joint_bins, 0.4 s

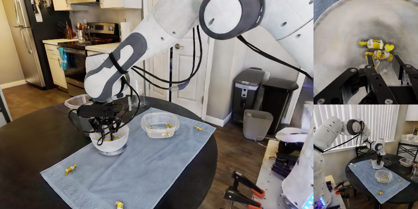R joints 17 48 -7 -86 8 132 69, 698 136 42, 0 0 -100, 88 48 0, 33. Camera 130 571 502, 53 -74 -41, -82 -58 -1

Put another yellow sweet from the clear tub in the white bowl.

129 122 127 127 127 123 128 96
